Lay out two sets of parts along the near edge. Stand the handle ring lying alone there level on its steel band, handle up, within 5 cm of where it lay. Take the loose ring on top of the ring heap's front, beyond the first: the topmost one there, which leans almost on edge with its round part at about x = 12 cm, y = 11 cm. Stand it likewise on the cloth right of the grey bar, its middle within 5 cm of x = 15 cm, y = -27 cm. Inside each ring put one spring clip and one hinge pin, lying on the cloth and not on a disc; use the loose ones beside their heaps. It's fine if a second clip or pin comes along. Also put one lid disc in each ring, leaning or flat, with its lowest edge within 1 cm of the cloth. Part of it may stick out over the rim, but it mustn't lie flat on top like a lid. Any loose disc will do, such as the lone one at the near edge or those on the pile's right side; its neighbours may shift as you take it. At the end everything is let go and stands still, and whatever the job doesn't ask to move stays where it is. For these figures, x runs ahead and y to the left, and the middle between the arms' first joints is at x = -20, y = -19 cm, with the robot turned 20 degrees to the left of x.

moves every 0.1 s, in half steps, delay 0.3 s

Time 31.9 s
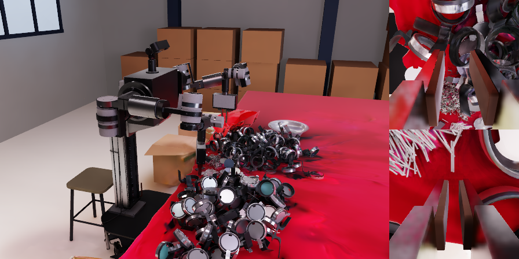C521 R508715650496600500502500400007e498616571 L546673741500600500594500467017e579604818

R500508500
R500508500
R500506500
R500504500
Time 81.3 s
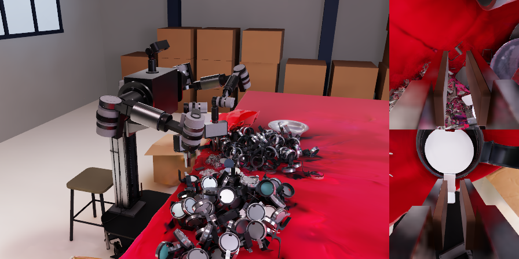C521 R493701646503599483425491434008e499636576 L533709719503600501596497528012e572603784

L499500503502502499500e498498494
L498502505506510498500e495498487
L494500508509520497500e490496478
L490500514515530495500e487494469
L489500517520538495500e481494460
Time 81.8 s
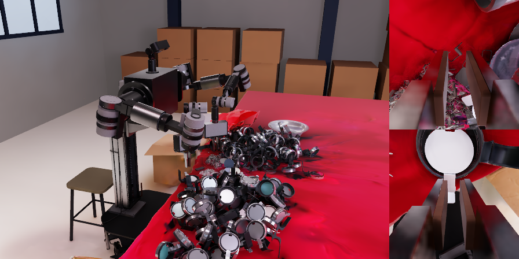C521 R493701646503599483425491434008e499636576 L533709720504600502596496526012e572603783

L486498520522542496500e478492457
L487494524524546496500e474490452
L487490524528552496500e469490449
L486488526532554499500e465492444
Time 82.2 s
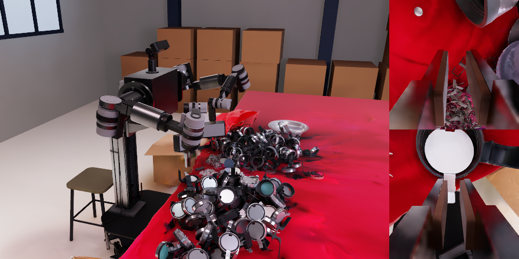C521 R493701646503599483425491434008e499636576 L531709723509599513600491501012e569602776

L486486526532552501500e463494445
L485482524534552501500e462494446
L485480524535552502500e460496446
L487480522534548505500e460496453
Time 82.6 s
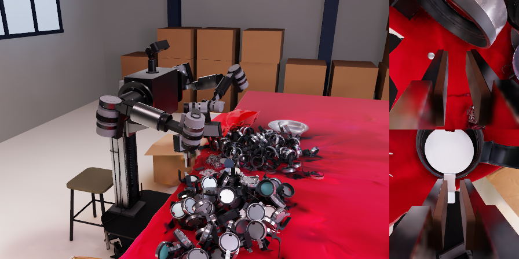C521 R493701646503599483425491434008e499636576 L528707729519594530591495460012e562600765

L488478519534542505500e461496457
L489478517531538504500e463498460
L490480514527532505500e467498467
L493482511523526505500e474498473
